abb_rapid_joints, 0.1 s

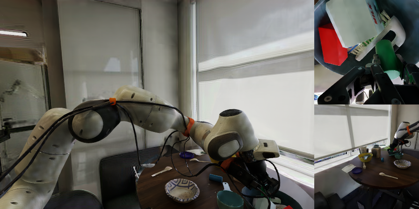R joints -14 28 -3 -90 5 145 -7, 766 -231 80, 46 -10 -88, 22 98 0, 29. Camera 170 -537 454, 44 89 -8, 90 -44 -2
MoveAbsJ [-14.4,27.7,-3.3,-90.2,5.0,145.4,-6.8], vmax, fine, tool0;
g_MoveTo 29.2;

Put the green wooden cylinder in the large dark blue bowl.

MoveAbsJ [-14.3,27.8,-3.3,-89.9,5.0,145.1,-6.7], vmax, fine, tool0;
g_MoveTo 5.0;
